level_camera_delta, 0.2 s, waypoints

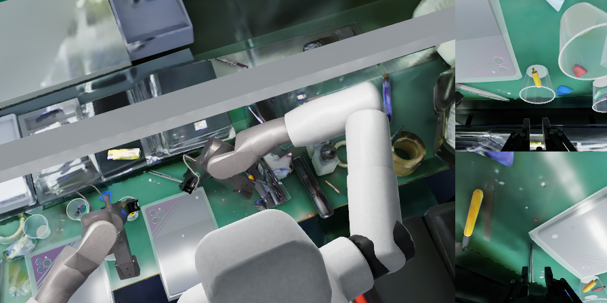R -114 1286 482, -39 91 14, -34 0 -94, 22. L -258 1230 400, -5 86 50, -97 7 -22, 17. Camera 1329, 0 92 40, 100 0 0

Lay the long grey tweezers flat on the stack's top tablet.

R494524508500499500497 L500500500500500500499
